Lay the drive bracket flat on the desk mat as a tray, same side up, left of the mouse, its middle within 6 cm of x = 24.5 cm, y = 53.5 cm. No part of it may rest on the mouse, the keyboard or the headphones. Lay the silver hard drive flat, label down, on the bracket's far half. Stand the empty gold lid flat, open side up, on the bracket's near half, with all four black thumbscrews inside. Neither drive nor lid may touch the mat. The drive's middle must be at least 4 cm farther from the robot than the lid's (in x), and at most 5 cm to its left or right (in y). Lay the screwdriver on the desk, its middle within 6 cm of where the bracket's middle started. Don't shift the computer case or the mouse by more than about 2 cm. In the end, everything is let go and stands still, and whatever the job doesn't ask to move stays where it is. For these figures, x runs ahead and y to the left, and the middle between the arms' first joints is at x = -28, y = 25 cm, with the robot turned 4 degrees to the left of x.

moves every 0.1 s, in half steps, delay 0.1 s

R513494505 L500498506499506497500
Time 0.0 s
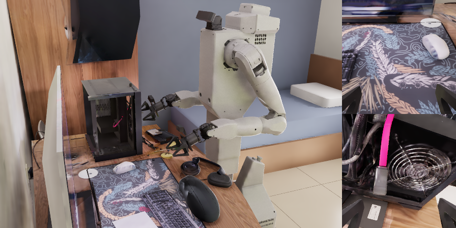C520 R448681753412535469458469585089e593670820 L495686634414538465464504593089e641671696

R526494512 L502502511500510494500
R546492519504496495500 L505500525499524485500
R561496525506490489500 L508498537497534480500
R559504526511478481500 L507492543494542476500
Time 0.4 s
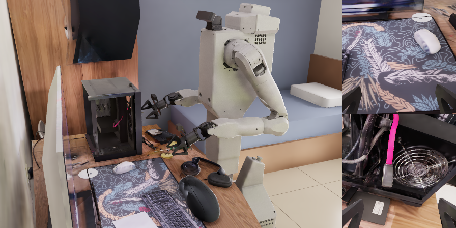C520 R456677755414537466454470583089e596667825 L495685639413545479479506598089e644670688

R552514521516470474500 L509492544495546475500
R540522519522462470500 L509492550495548473500
R530524517523458468500 L507490550495550473500e499474348
R529526513524452464500e392450620 L508488554493554472500e484468336
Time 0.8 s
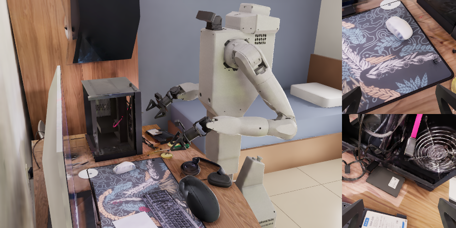C520 R465681756433556452430473567089e592659842 L496684649419558501509510599089e646667666

R529528515527450461500e369440622 L509488557494558470500e469460324
R532530518529444457500e347428625 L510488559494560466500e452452314
R535532520530440454500e324414623 L511486562492564463500e432442304
R534536523536436454500e302400619 L513486562492568463500e412432299
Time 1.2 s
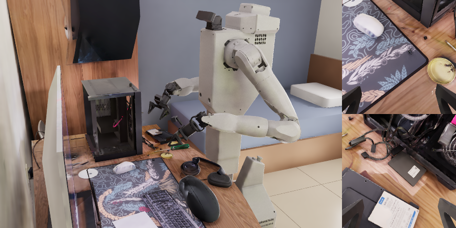C520 R470684756456571445413481545089e576652857 L497683658431569521537508593089e642663644

R535538526541430451500e281386608 L515486563491570462500e395422301
R531542526549426459500e260376594 L515490557483572464492e382414307
R520544533559420467500e248372575 L515494552478576468492e371410320
R509546538568416478500e244374552 L516504544471578474487e366408337
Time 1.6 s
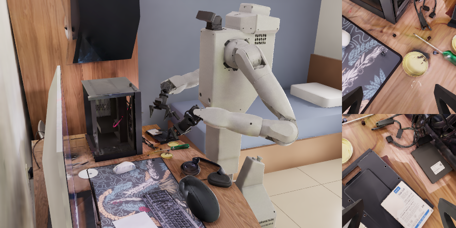C520 R476689754481582446402491520089e557644866 L498681669449577537563505577081e631656624

R496546545576414490500e250386529 L516512542465582479492e361410352
R484550554584410499500e263402506 L516518542460586481488e354414369
R481554557590404504500e273420484 L516522542455590483492e348420386
R475562561593402509500e288436468 L516526542452596486488e340428402
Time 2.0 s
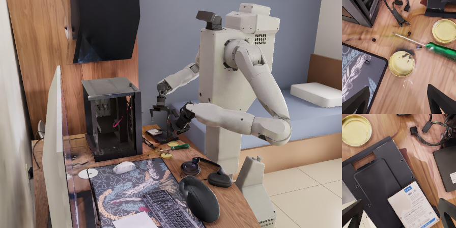C520 R479693752495590456400492495089e539639868 L499682677463583542581507559065e618650612

R467568565596400512500e302452454 L516530544447602487492e334436419
R459574566593406513500e323466449 L516532544445608488488e326446433
R452580567588414516500e341476445 L516534544440612489492e321454448
R448576566580426515500e366482448 L515536546438616490488e313460463
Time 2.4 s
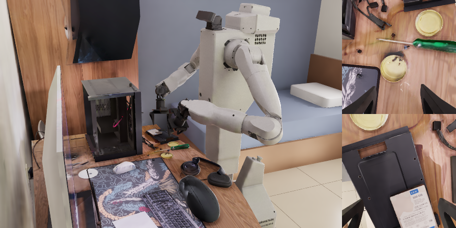C520 R480698752502595469404493473089e528638865 L500683683475588541593510534049e606647606

R444570565570440513500e387488454 L513536545435620491492e307464473
R444556558559452513500e408488461 L510536547433624492488e299466485
R447540551547464511500e428490469 L509536550433626492492e293466496
R454524538534474511500e449492477 L506534547432624494491e292464504
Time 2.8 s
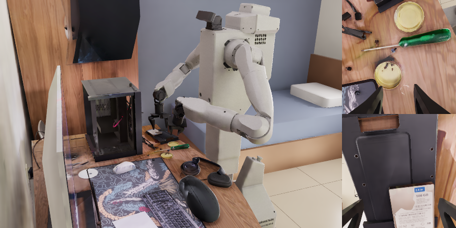C520 R478706757504599490412499452089e519638861 L502686690489593535599511502033e593645604

R461508524521486508500e469496486 L503534544434622495495e293460511
R473494505505498504500 L498528533437608496500e309456510
R485494499 L495522524443594498500e326452508
R497502501 L491516512453576500500e359456507
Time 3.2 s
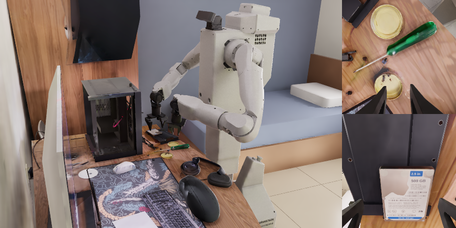C520 R473707760500600500416500446089e514637859 L504690696500598522595507468028e578643605

L489510502461558501500e389462506
L486504497472538500500e421472505
L484500496485520501500e452482503
L485496501497504503500
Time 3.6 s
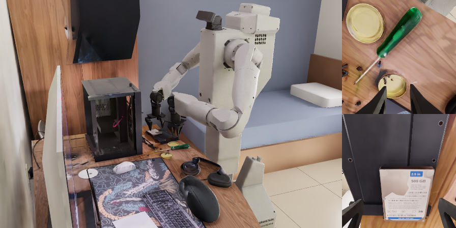C520 R473707760500600500416500446089e514637859 L503691697504600505583499445028e566640605

L494500500
L501504498
L500504500
L500504500
L500504500
hold
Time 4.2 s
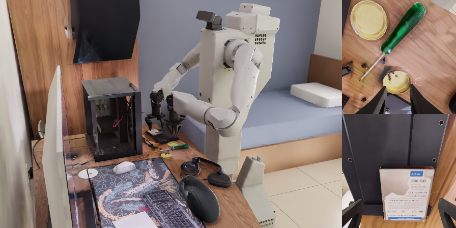C520 R473707760500600500416500446089e514637859 L502690696503600505584501445028e564639606

hold
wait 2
R494504498
R489510494
R488522493
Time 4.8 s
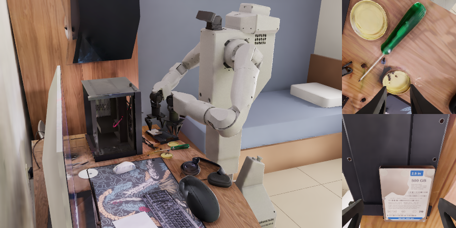C520 R472708761501600501415501447089e514638859 L502691696503600505584500445028e564639606

R491532490
R494530493
R497526497
R498518499
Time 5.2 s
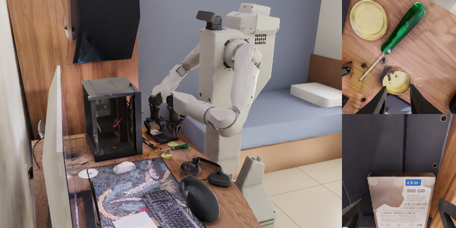C520 R470713760501600500415500447089e515640857 L502691696503600505584500445028e564639606

R500514500e512514496
R503508499499500502460e512512496
R505504498500500500460
R501500498500500500460
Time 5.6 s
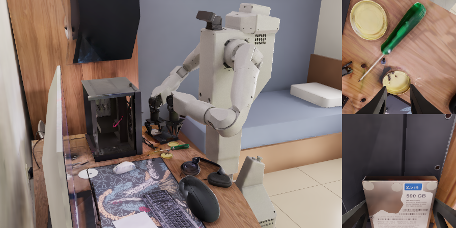C520 R471715760500600500415500447070e516642856 L502691696503600505584500445028e564639606

R499500497499500502460
R499500497499500502460
R499500497499500502460
hold
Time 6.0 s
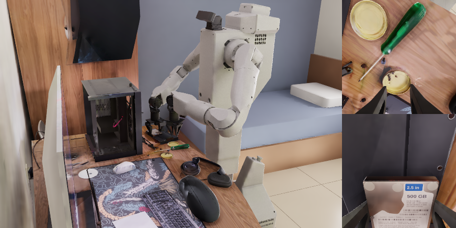C520 R471715760500600500415500447070e516642856 L502691696503600505584500445028e564639606

hold
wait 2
R500494500 L501504513500506500500
R500486500 L501508526500512500500
R501468503499500497490 L498516557497524503500
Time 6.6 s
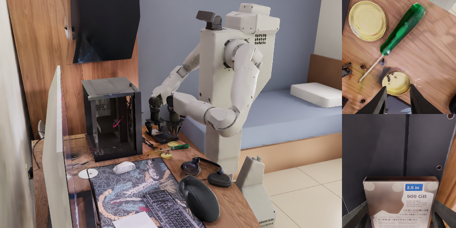C520 R471715759499600500415499447070e516641857 L503692698504600505582499443028e561640608

R505452504495500496490 L493518581496532505500e421500541
R515438512485504490490 L493520604498538506500e401496555
R523434519475506487490 L482516611497542508500
R535448528475506482490 L472520611497538509500
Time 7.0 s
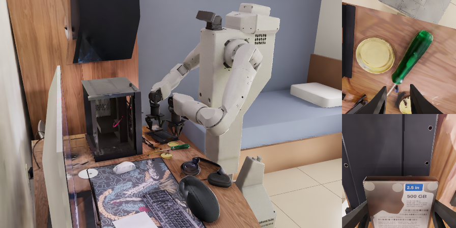C520 R472703759504599487413497450070e518636862 L504698715503600501566499425028e550641616

R541470528481504482490 L483514575498522506500
R538476525480502484490 L494522574499520504500
R533472514478502485490 L495516543499512502500
R529468515477502483490e531460537 L489528541497508501500
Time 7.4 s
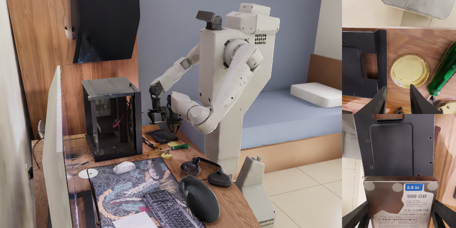C520 R478696762514594470412498453070e523627871 L501703728500600499555499416028e540644627

R519472513478504485490e526466529 L494514528e483504522
R516472508473504486490 L489528530499504502500
R522476510476502485490 L492516523
R509466505468504482490 L493514512
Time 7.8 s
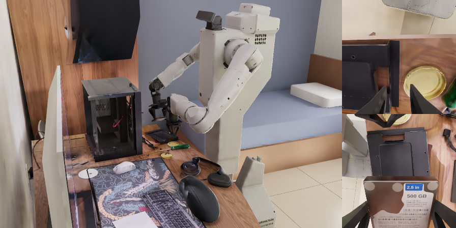C520 R481690762521585452410497457070e528621876 L500707733500600499553499415028e537646632

R494450498455506477490 L498514506
R485446494449508477490 L499510504
R487450495451508477490 L498506499
R489448490449508477490
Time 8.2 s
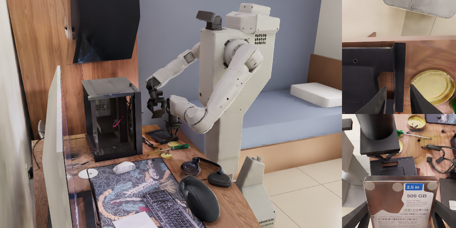C520 R476678761527561425407496463070e533619878 L500709734500600499553499415028e537647633

R488444487447508476490 Le509510503
R483446487450508479490 Le509510503
R481450489455508483490
R486462493468506488490
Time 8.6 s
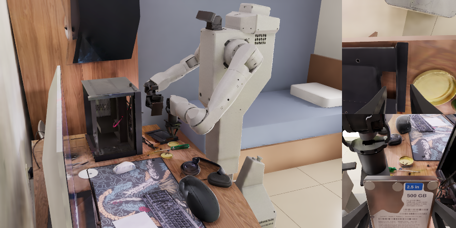C520 R474669758530527408405500469070e539627876 L499709735499600500552500415028e538648633

R488468493479504494490
R492478497490500498490
R494484500
R496488499
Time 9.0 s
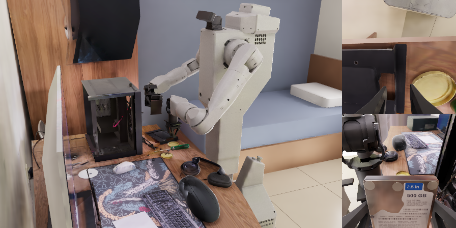C520 R473666757528518406404501472070e542632874 L500709734499600500552500415028e538648634

R498490499
R498490499
R500492500
R498492499
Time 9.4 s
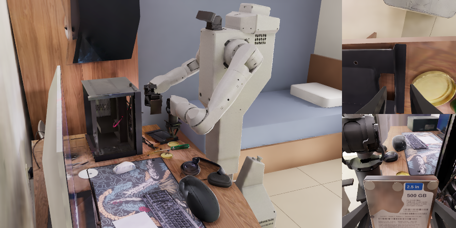C520 R473665757528518406404501471070e542632874 L500709734499600500552500415028e538648634

R500496500
R500496500
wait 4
L499504497
L496508494
L494512493
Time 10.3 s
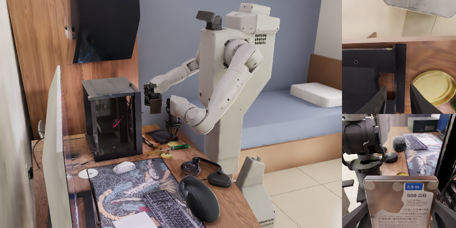C520 R473665757529518406404500471070e541632874 L499709734499600499552500414028e538648633

L494516493
L496514494
L499516497
L501516498
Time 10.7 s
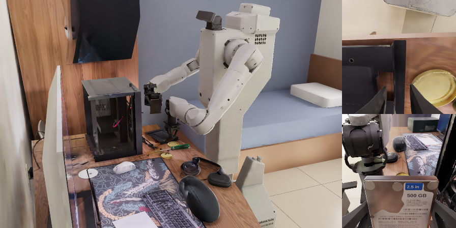C520 R473665757529518406404500471070e541632874 L498711733499600499552500415028e539649634

L500516500e515516506
L502516501e517516506
L506520500
L504516500
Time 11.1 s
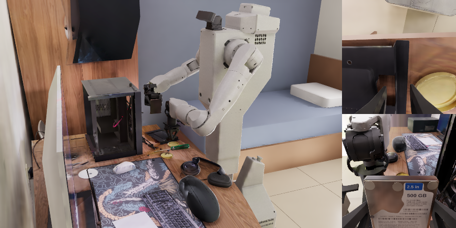C520 R473665757529518406404500471070e541632874 L498714734499600500552500415028e541650634

L501516498
L500518500
L502516501
L504516501e515514506
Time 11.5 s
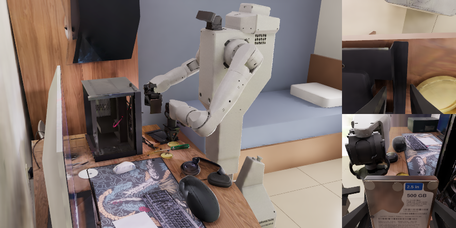C520 R473665757529518406404500471070e541632874 L497716733499600499553500415028e542651635

L504518501e517516506
L506518502
L500500500
hold
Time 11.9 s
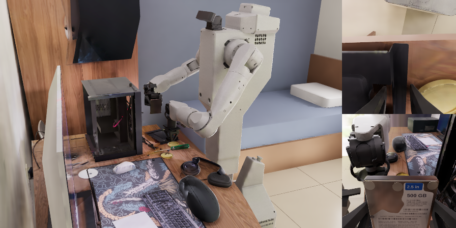C520 R473665757529518406404500471070e541632874 L497717733499600499552500415028e543653635

hold
L502504501
L502504501500500500472
L500502500500500500472
L500502500500500500483
L502502501500500500483
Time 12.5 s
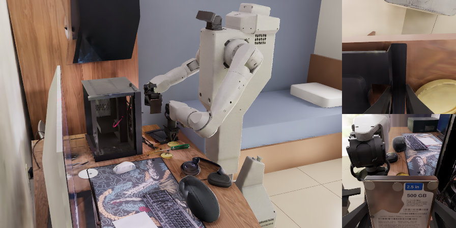C520 R473665757529518406404500471070e541632874 L497717733499600499552500415018e543653635

L502502501500500500483
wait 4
L500494500500500500504
L500484500
L501464496
L502446494
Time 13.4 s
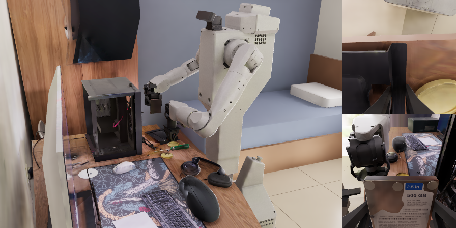C520 R473665757529518406404500471070e541632874 L499716733500600499552499415018e543652634

L506428472
L503418452
L514422416
L520428394e531434399
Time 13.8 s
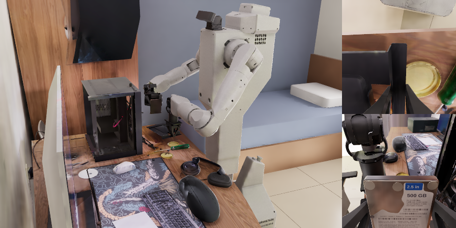C520 R473665757529518406404500471070e541632874 L501703725500600499552500414018e545646625

L524442377500496500500e548426388
L517446368499494502500
L516458359499490504500e585428393
L525466352499486502500e602424393
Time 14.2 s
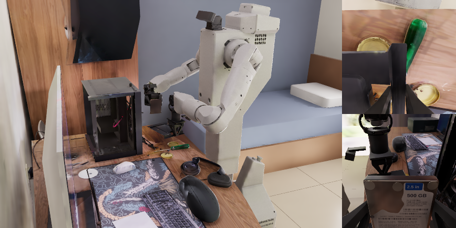C520 R473665757529518406404500471070e541632874 L505695704500600499554499416018e554636608

L528472340499476502500e617422396
L523472327499468502500e631418401
L520474320499456502500e640418409
L518478313499448502500e645418419
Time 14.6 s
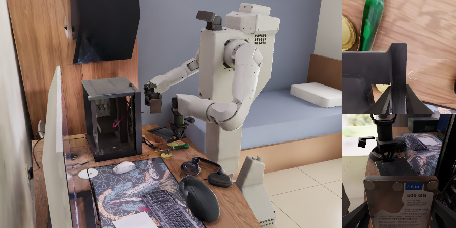C520 R473665757529518406404500471070e541632874 L508693684501600500564499423018e569626595

L512482319499436502500e636426433
L506486327497426501500e624434448
L499492346498418499500e601450463
L488498365497416501500e577466477
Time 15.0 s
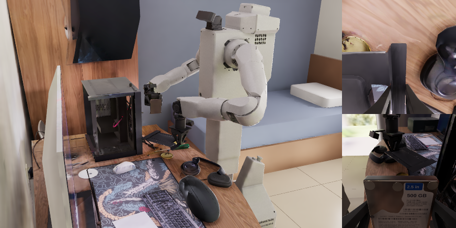C520 R473665757529518406404500471070e541632874 L509691660500600501589500454017e585618587

L483504396496428500500
L484508428498440499500
L469520450503446499500
L455532443500448500500
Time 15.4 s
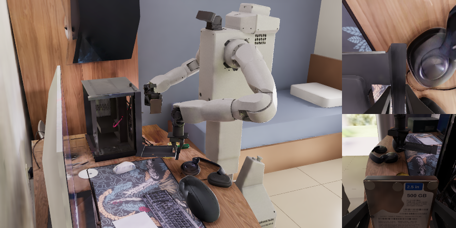C520 R473665757529518406404500471070e541632874 L505693642501600500600499500017e592616586

L447554448497456501500
L443568470501466503500
L459570491504480501500
L476566502503488499500
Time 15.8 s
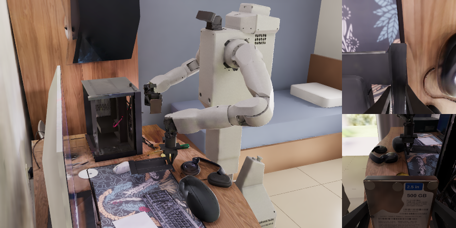C520 R473665757529518406404500471070e541632874 L494706632499600499596501526017e590621588

L490550505e494542523
L495536507e499534519
L493520506
L497510508
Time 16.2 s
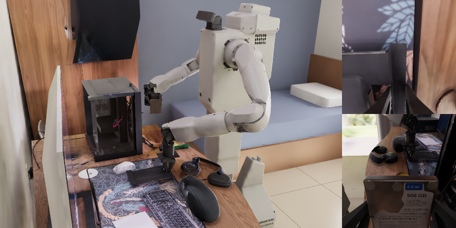C520 R473665757529518406404500471070e541632874 L494716632501600499596499529017e588627592

L496498505
L494492504
L493494506
L492494504
L492492504
L494494504
L495496502
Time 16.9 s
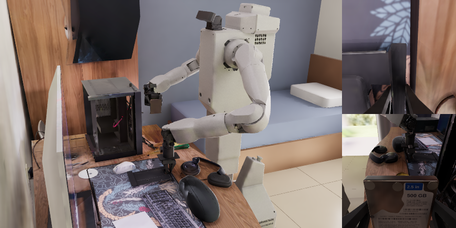C520 R473665757529518406404500471070e541632874 L494716633501600499596500529017e588628592

L497496501
hold
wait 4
R502502488 L500500500500500500514
R507502475498500499490 L500500500500500500511
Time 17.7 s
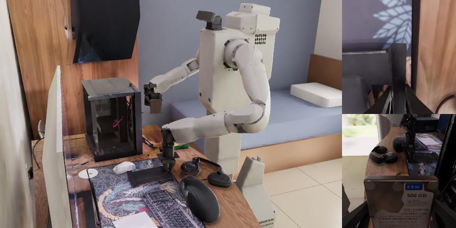C520 R473665757529518406404500471070e541633873 L493716633500600500596500529021e588628592

R516502440496500500490 L500490500500500500507
R523500415494500500490 L504482501
R529496393490500498490 L502462505506500500508
R527492382490500498490 L506446502510500502508
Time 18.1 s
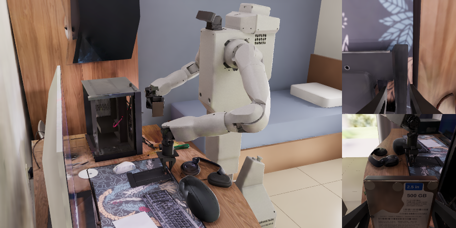C520 R478666743529514405404500470070e540641866 L492712635499600501596501528030e589626591

R524494377490500498490 L508438507526500505520
R527490376489500500490 L513440516537500509516
R526492377489502500490 L520448520547498511524
R529492376490500498490 L531460526553500511517
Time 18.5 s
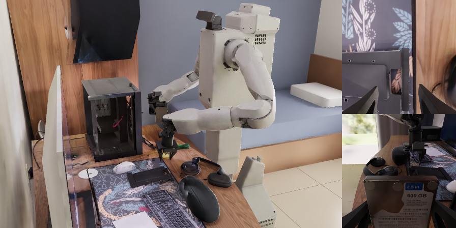C520 R484667719529509405404500471070e540655852 L490696638489596526596503528056e596622588

R529494376490500498490 L531468537558500511517e565492498
R527494376490500498490 L526470539558500511509e556500504
R525494388490500498490 L521472559563500513510
R521494397492500499490e508548409 L521480570563498513506
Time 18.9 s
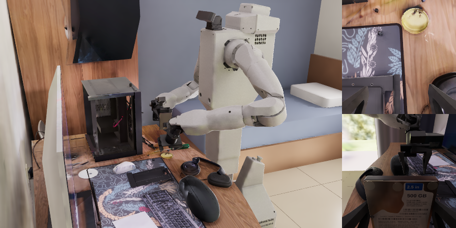C520 R491667695530503405405500470070e540667836 L492685648480574564596503527074e606620588

R514496426 L521488570558500511508
R508496450496502499490 L517484570557500513506
R505496476 L508480571559500513508
R498502493 L506478575559500513506
